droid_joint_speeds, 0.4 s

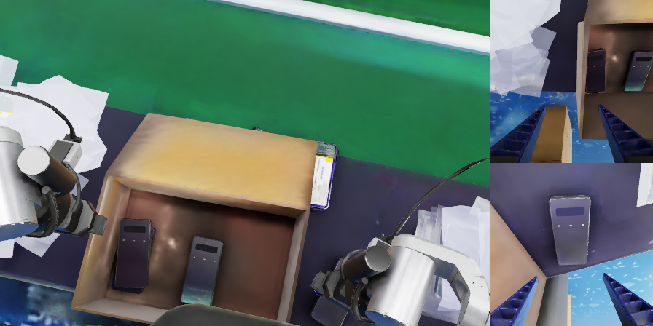R joints -50 -75 74 -136 -68 70 3, 138 -207 102, -16 6 -99, -31 -95 -1, 90. L joints -19 90 -16 -144 89 89 28, 180 282 227, -7 0 -100, 2 -100 0, 76. Camera 191 -9 1042, 18 4 -98, 21 -98 0

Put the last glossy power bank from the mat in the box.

[0.15, 0.28, 0.16, 0.43, 0.24, -0.15, -0.15, 0.13, 0.00, 0.00, 0.00, 0.00, 0.00, 0.00, 0.00, 0.27]
